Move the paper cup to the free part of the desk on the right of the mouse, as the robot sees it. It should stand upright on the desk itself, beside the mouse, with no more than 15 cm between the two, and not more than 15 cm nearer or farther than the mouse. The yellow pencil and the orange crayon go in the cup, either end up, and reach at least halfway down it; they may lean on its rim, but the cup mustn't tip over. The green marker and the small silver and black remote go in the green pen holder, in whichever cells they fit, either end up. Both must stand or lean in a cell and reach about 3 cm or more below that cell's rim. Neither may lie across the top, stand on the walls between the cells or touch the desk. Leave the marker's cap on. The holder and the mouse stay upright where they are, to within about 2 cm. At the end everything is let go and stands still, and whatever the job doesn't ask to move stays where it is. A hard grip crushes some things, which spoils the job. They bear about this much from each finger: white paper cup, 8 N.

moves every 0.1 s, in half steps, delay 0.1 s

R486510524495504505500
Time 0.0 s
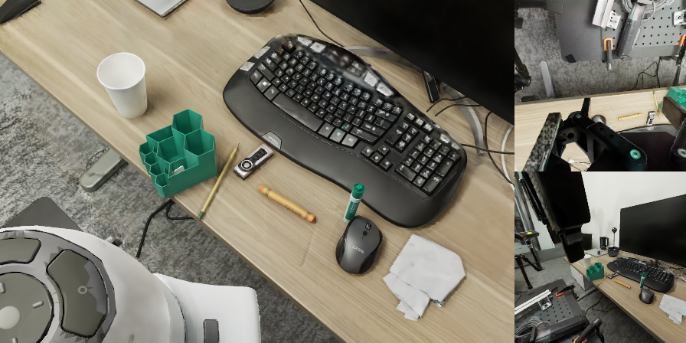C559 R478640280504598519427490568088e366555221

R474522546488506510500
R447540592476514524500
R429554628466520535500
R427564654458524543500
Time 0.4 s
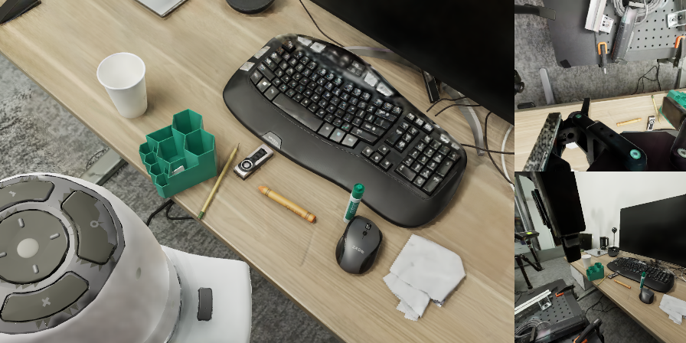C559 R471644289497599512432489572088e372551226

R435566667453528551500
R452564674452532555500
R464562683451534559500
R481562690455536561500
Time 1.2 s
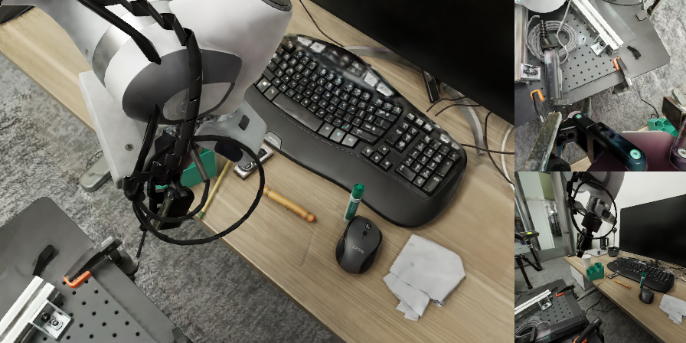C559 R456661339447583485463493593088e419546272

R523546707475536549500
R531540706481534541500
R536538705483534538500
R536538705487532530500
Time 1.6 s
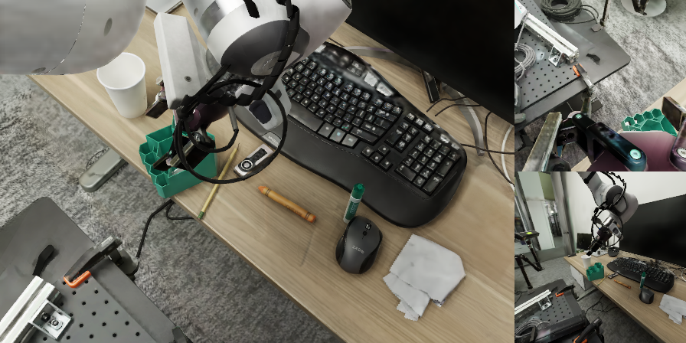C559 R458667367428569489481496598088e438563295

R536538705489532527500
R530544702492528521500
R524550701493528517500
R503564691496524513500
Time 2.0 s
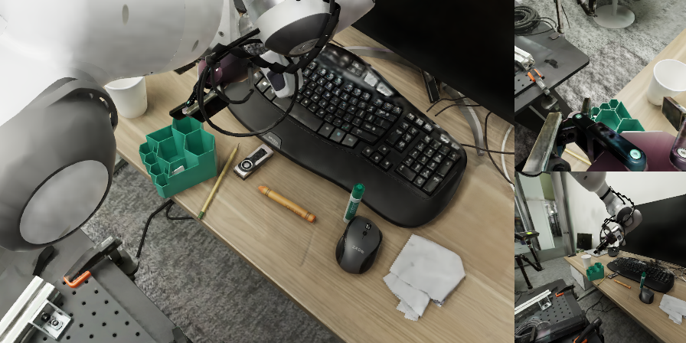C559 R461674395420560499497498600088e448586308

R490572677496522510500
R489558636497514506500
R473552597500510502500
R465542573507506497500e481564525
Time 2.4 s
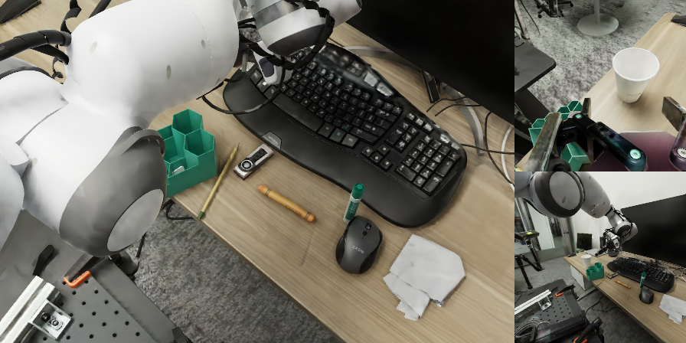C559 R456688414417556502505503600088e450609317

R478512547505506495500
R483500529
R491494515
R499492508
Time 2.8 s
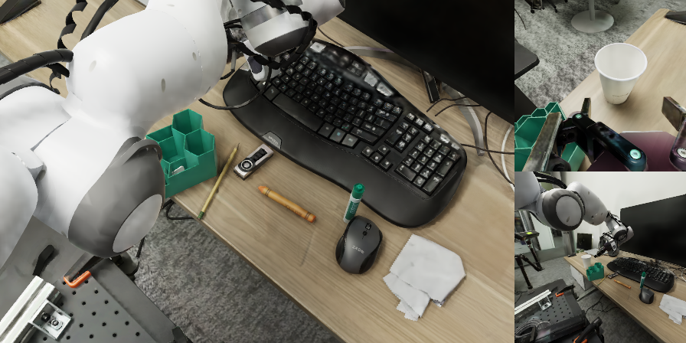C559 R453691419418558504505500600088e448616320

R501492506
R499492504
R499492504
R498492502
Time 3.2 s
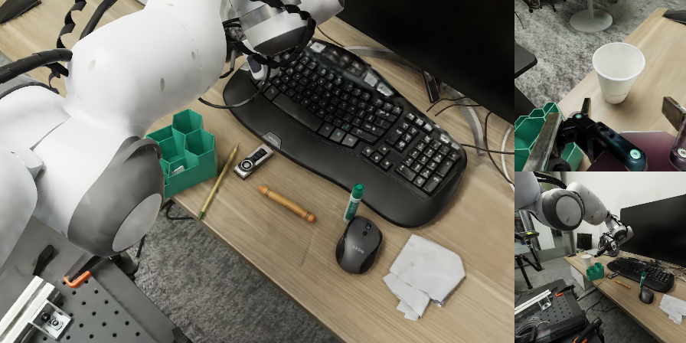C559 R453691420419558506507500600088e448615320

R498494500
R498496498
hold
hold
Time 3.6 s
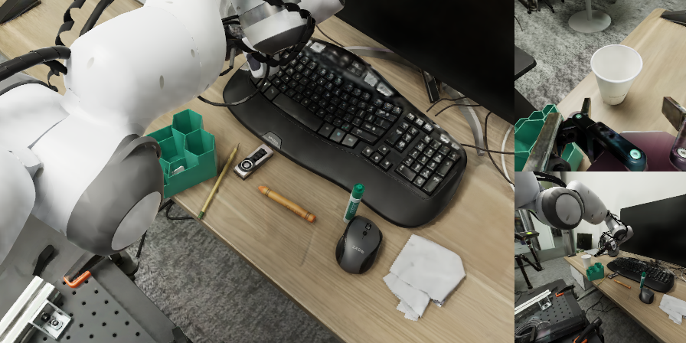C559 R453690420419558506507500600088e448615320

hold
hold
hold
hold
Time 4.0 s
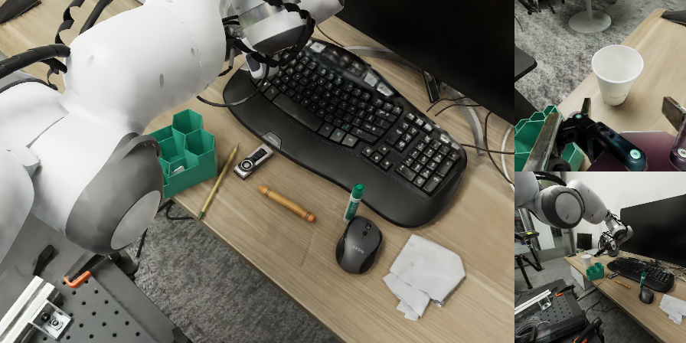C559 R453690419418558506508501600088e448614320

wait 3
R477516502
R455530502
R427552502
R406566502
R403570499
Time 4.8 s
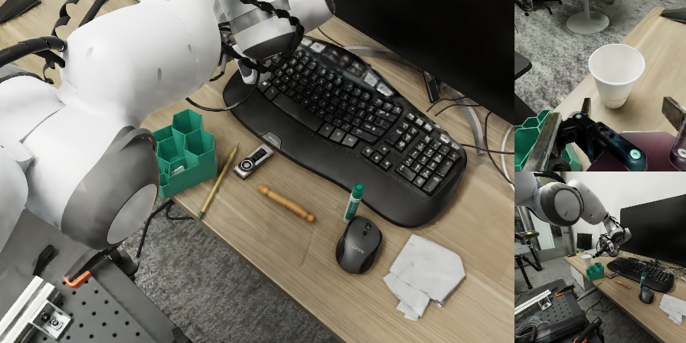C559 R447696421418557507509501600088e446612320

R407568498
R428554496
R446540497
R460530497
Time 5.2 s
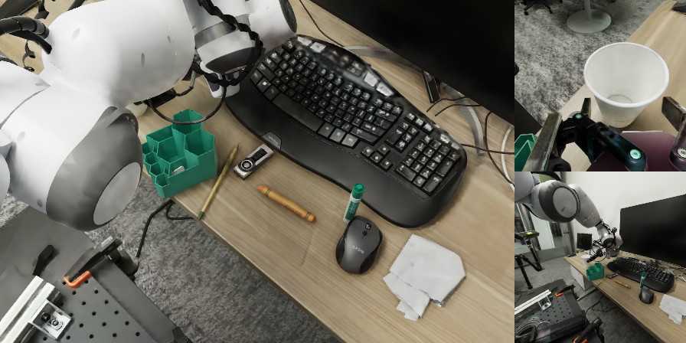C559 R434706421418557506509502600088e442609323

R464526500
R475516502
R482508501
R489502502
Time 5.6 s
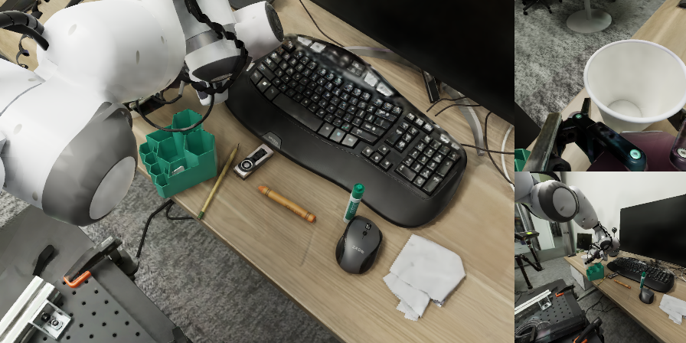C559 R430709420418557506509502600088e441609323

R495498503
R495498503504496499490
R495498503504496499490
R495500503504498501493
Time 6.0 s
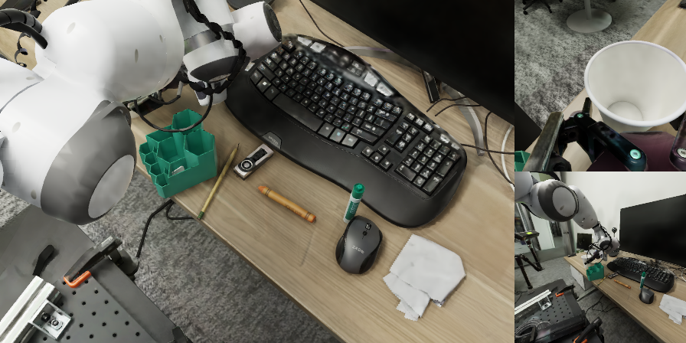C559 R430709421418557506508502600078e441608323

R495502503
hold
hold
hold
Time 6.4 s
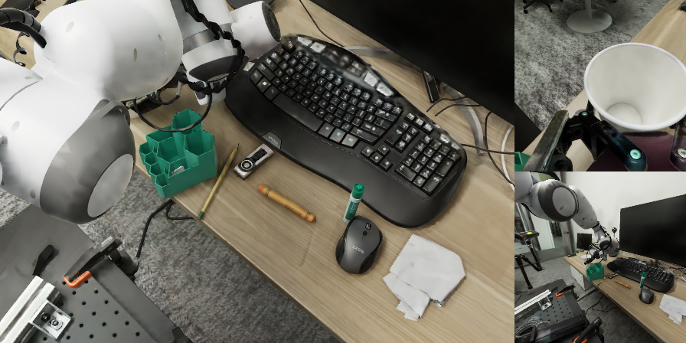C559 R429709421418557506507500600078e441608323

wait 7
R502490500
R502478500
R502452500
R502428498
R506382487498486500500
R509344471498474500500
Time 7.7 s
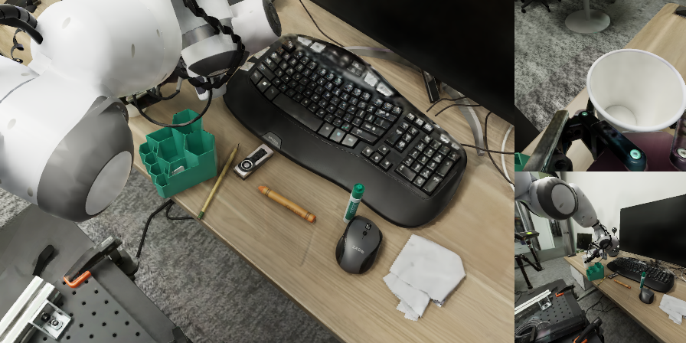C559 R430703422418557507507498600078e441605323

R531330436496460499500
R557334406494452497500
R585368373493444495500
R605404352495438495500
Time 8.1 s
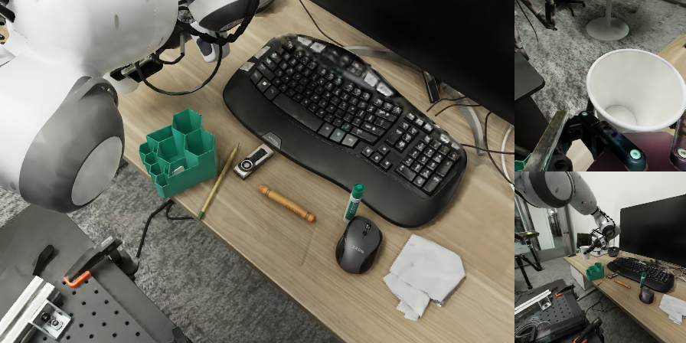C559 R433678413418556489485498599078e441598320

R615444337496432497500
R618468334496430497500
R620488334496426497500
R622500336496424497500
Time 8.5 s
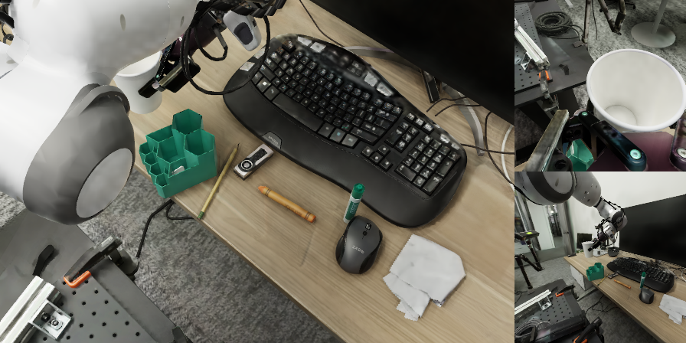C559 R449670388427557462453498588078e444597318

R627504341496420497500
R631502344496418497500
R636496349496418497500
R638488349494416497500
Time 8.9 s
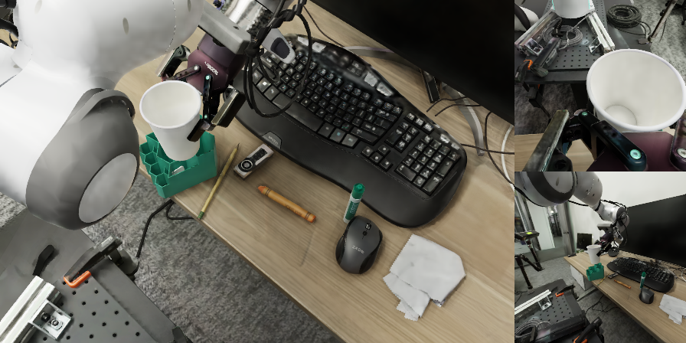C559 R468673366448558437422498562078e445596317

R640480350494416497500
R644476350497414495500
R649474353496414497500
R649472353496414497500
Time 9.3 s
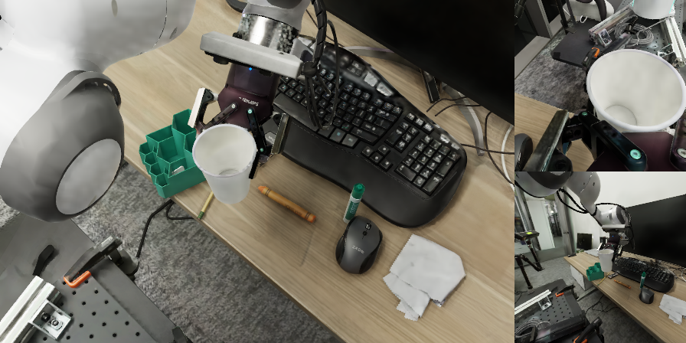C559 R490674348479558422403499525078e443587314

R652472358496418497500
R654474362496420497500
R657482367498422500500
R658492373498424500500
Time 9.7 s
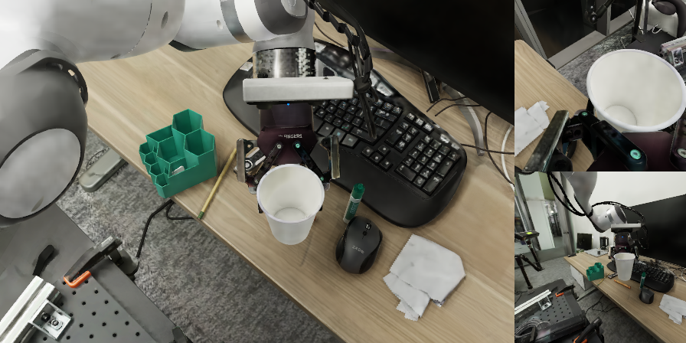C559 R514673330513557419401500484078e442574305

R652516382500426500500
R645538389500428500500
R622576407500434500500
R602606424500438500500
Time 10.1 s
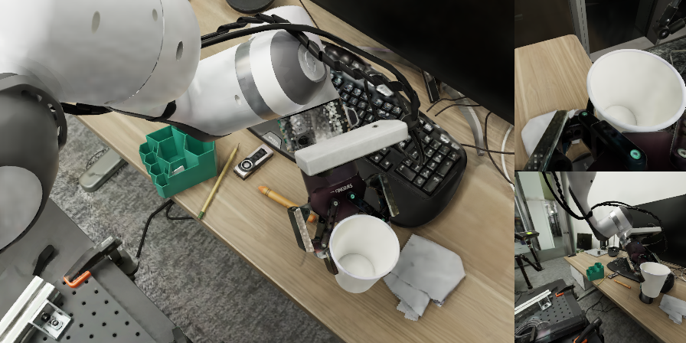C559 R537681314540558429413500451078e444568297

R569626455498446498500
R544638479498454498500
R527612499501470496500
R523582510501484494500
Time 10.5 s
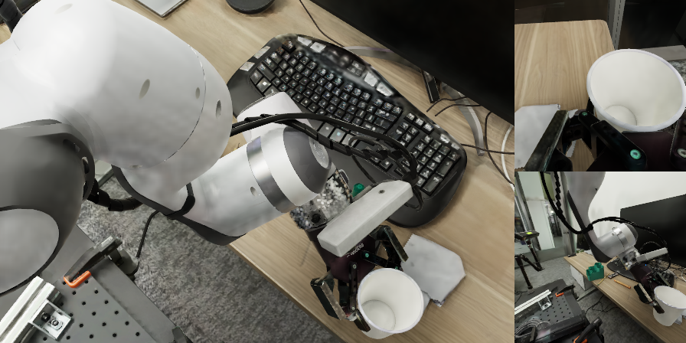C559 R543701306555559440428497431078e448570295

R526552513501492492500e516542527
R532532516502496490500
R536514514502498488500
R536502516502498488500
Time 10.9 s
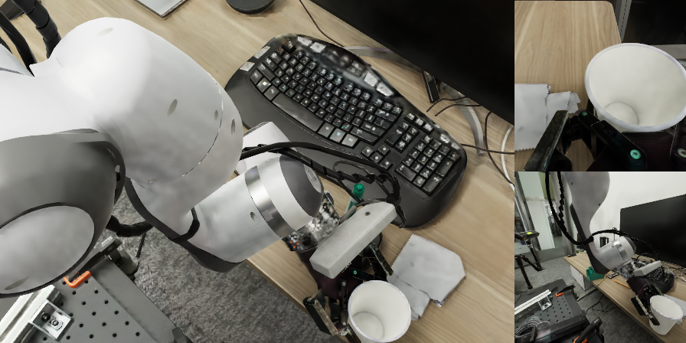C559 R542709306555560442430496429078e451575298

R536496516502498488500
R534492514502498488500
R532490514502498490500
R532492512502498490500
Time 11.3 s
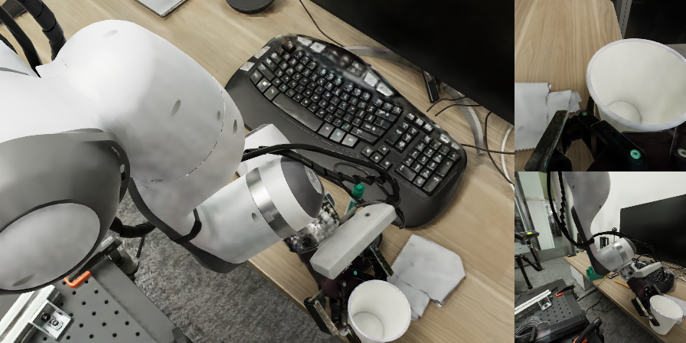C559 R543710306556559442430497429078e451576299

R527494511501498492500
R519498507501498494500
R510500504
hold
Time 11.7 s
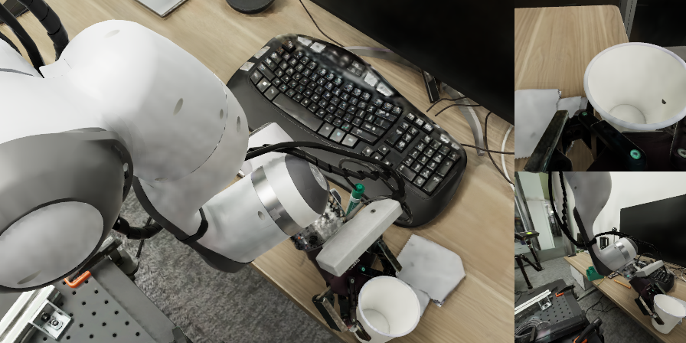C559 R547709308559558443430500428078e451577299

hold
hold
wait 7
R483496513500500500509
R469492527500500500509
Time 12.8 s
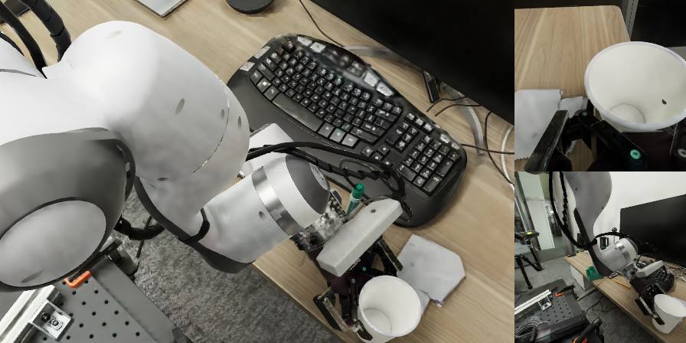C559 R547709308559557443430500428081e451577300

R442482555500500500507
R418470577
R407434591515510517500
R408400598529518531500
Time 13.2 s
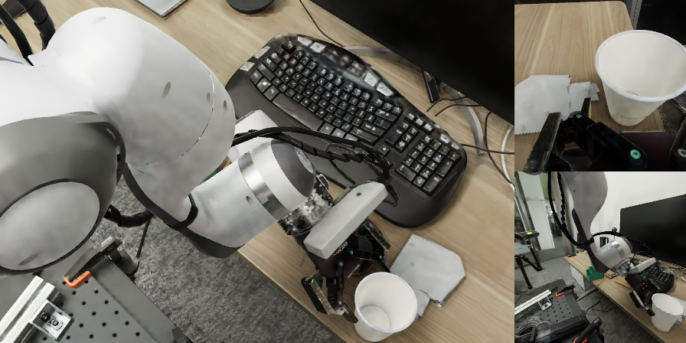C559 R540708319559559445431502427088e448575300

R438368587542522548467
R469348574551522556467
R493360578561522559470
R504384592565520558480
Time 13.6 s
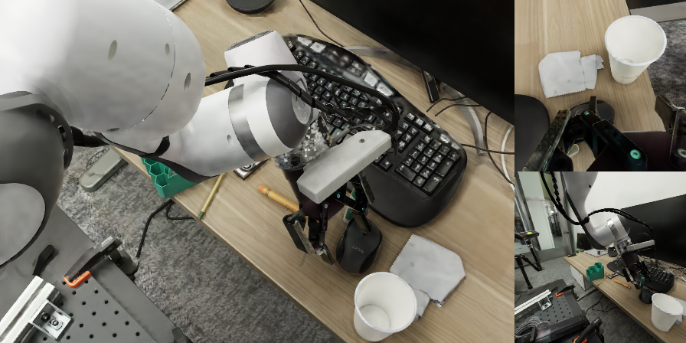C559 R533689334537582457422502437065e444565293

R505420621569518557489
R505448647570516555500
R506490639559512547500
R509522621550510539500
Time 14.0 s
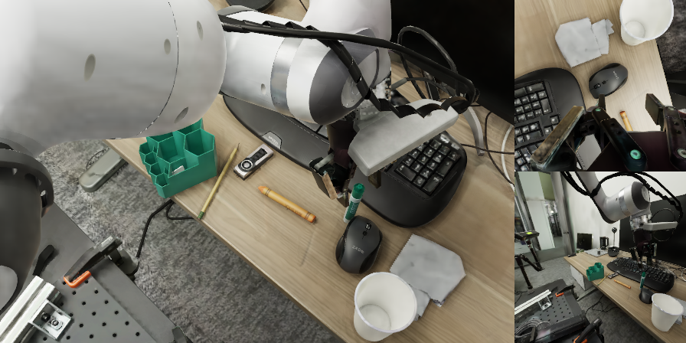C559 R534676351512598486415503447055e447563285

R506538582532504528500
R503536551519500520500
R500522533512498514500
R498510524508498510500
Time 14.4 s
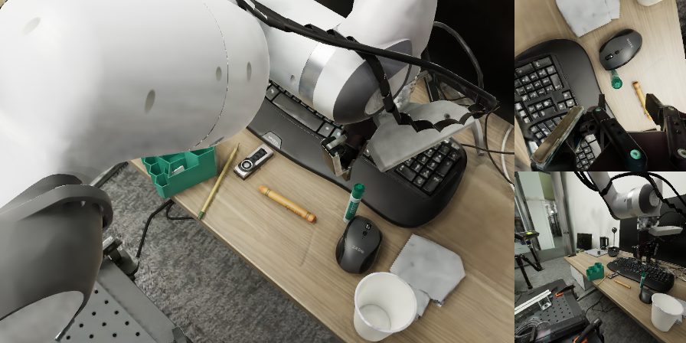C559 R536680359504600497413501450055e452567285

R495502519507496509500
R493500515507496509500
R494502511505496507500
R495502503501498506500
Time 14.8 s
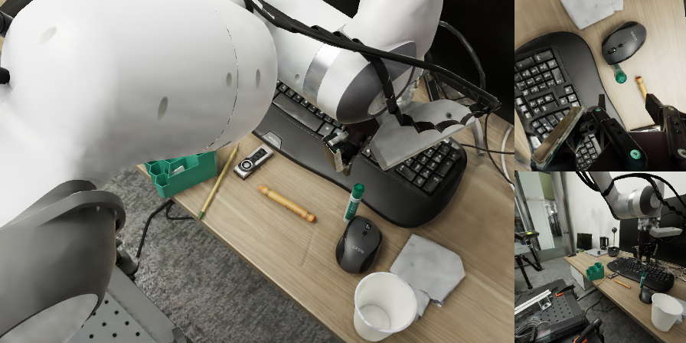C559 R536680362502600500414501449055e454569286

R496504499
R496502499
hold
hold
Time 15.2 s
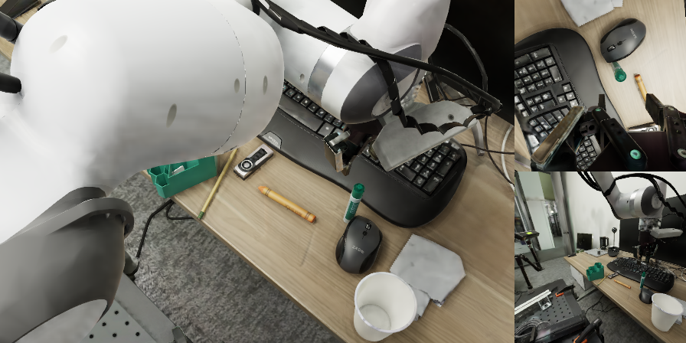C559 R535680362499600500414499449055e455570285

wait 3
R504530490
R507562485
R512592478
R519610475
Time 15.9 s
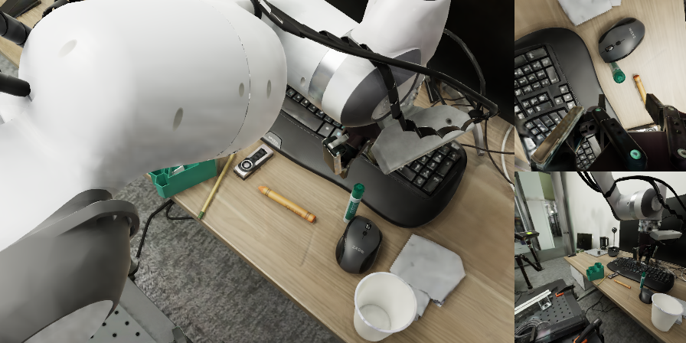C559 R535685361498600499414498449055e456572286

R520598477
R518576479501498494500
R515542486501498492500
R514516492499498492500
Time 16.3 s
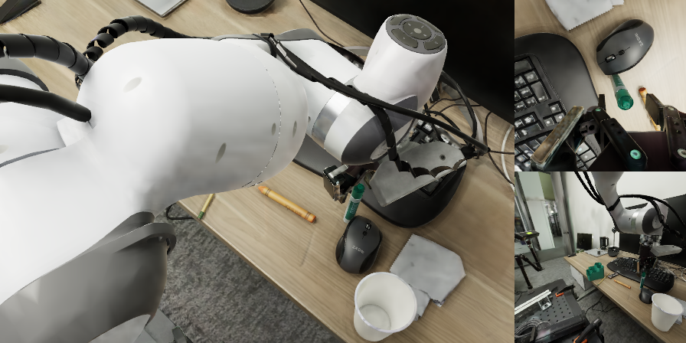C559 R536699358496600500414497450055e460577287

R511502494499498492460
R509498493499498492460
R509498493499498492460
R507498493499498494460
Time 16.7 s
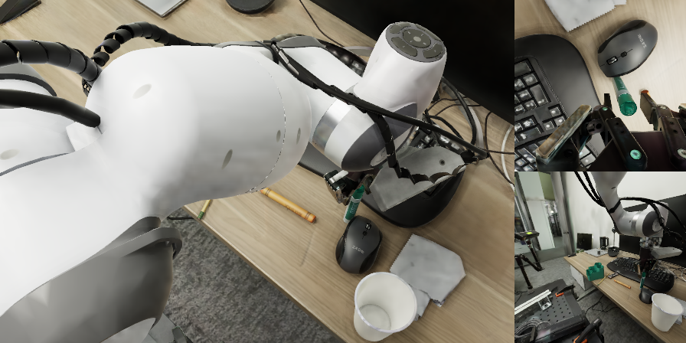C559 R537699358497600501414498450033e461578287

R503500492499498494467
R501500492499500496476
R497500491498500498481
R495500491498500500481
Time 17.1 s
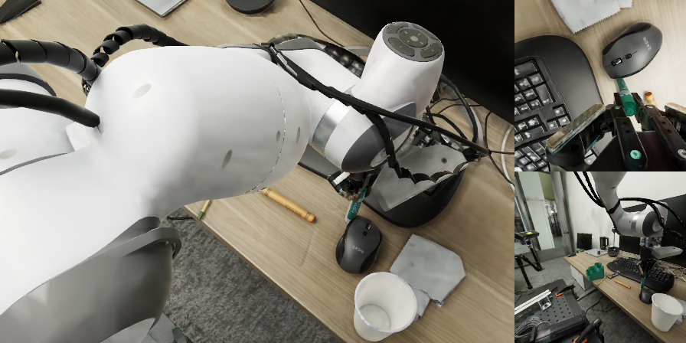C559 R538699358500600501414500449018e460577287

R497500493498500500481
R497500495
hold
hold
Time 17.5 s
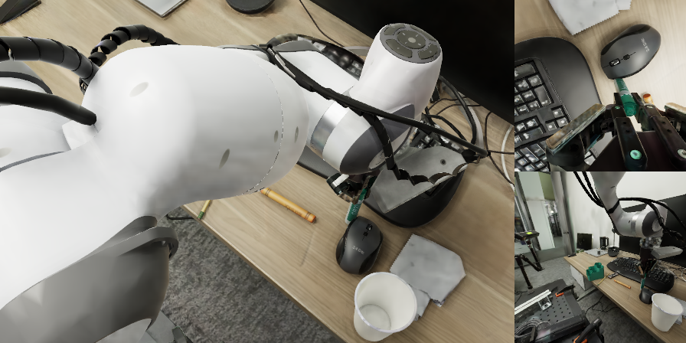C559 R538699357500600500414500448018e460577286

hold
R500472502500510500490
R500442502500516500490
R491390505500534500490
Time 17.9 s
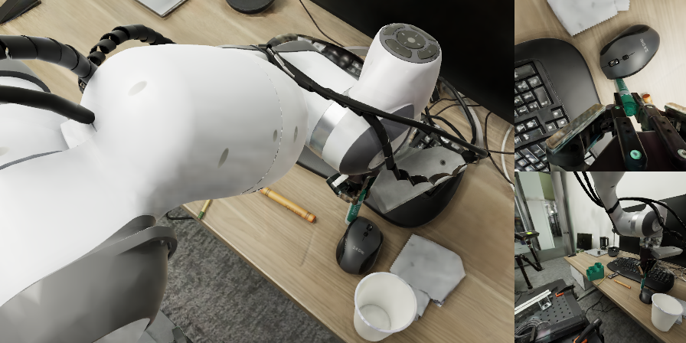C559 R538698357500600500413501451018e459575286

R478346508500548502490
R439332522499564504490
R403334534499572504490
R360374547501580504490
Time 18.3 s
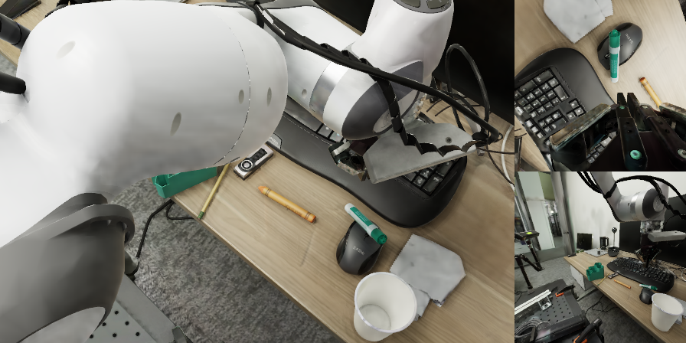C559 R535676360502600500403502476001e451566285

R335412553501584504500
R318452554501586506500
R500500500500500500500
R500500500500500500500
